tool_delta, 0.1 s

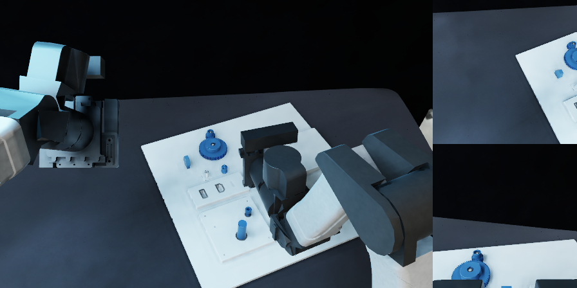R 73 645 590, -24 13 96, 97 -3 24, 9. L -194 520 456, 0 75 66, 100 -1 1, 63. Camera 709, 1 72 69, 100 -1 0

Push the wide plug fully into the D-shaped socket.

R521484480488509504491 L505526514504497496495
